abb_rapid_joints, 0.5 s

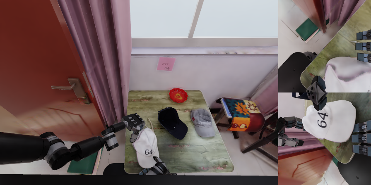R joints 106 -110 -83 -19 146 -48 18, 275 -77 104, 92 37 -13, 34 -59 73, 103, tips -112 -46 142, -151 -162 133, -126 -183 133, -100 -203 126. L joints -108 -90 -71 25 -147 -9 -22, 449 53 142, -40 38 -84, 90 -2 -43, 114, tips -111 41 144, -162 175 127, -136 197 129, -110 216 121. Torso joints 35. Base. Camera 43 -2 1088, 66 1 -75, 1 -100 0
T_ROB_R: MoveAbsJ [106.3,-110.1,-83.4,-18.9,146.1,-48.3,18.1], vmax, fine, tool0;
T_ROB_R: g_MoveTo 103.3;
T_ROB_R: Set_thumb [-111.7,-45.7,142.0];
T_ROB_R: Set_index [-150.8,-161.6,133.4];
T_ROB_R: Set_middle [-126.0,-183.1,133.3];
T_ROB_R: Set_ring [-100.4,-202.6,125.5];
T_ROB_L: MoveAbsJ [-107.9,-90.4,-70.6,25.1,-147.0,-9.2,-21.7], vmax, fine, tool0;
T_ROB_L: g_MoveTo 114.0;
T_ROB_L: Set_thumb [-111.2,41.3,144.2];
T_ROB_L: Set_index [-162.2,175.4,127.2];
T_ROB_L: Set_middle [-136.2,197.1,129.2];
T_ROB_L: Set_ring [-109.8,216.2,121.1];
Set_torso [34.7];
Set_base [0.0,0.0,0.0];

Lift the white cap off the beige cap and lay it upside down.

T_ROB_R: MoveAbsJ [104.2,-111.3,-82.5,-25.4,146.1,-52.4,15.3], vmax, fine, tool0;
T_ROB_R: g_MoveTo 102.9;
T_ROB_R: Set_thumb [-111.6,-46.0,141.9];
T_ROB_R: Set_index [-150.5,-161.3,133.5];
T_ROB_R: Set_middle [-126.1,-183.2,133.2];
T_ROB_R: Set_ring [-100.1,-202.2,125.6];
T_ROB_L: MoveAbsJ [-107.9,-90.3,-70.5,25.3,-147.0,-9.2,-21.8], vmax, fine, tool0;
T_ROB_L: Set_thumb [-110.9,41.1,144.3];
T_ROB_L: Set_index [-162.6,175.9,127.1];
T_ROB_L: Set_middle [-136.1,197.0,129.3];
T_ROB_L: Set_ring [-109.4,215.7,121.4];
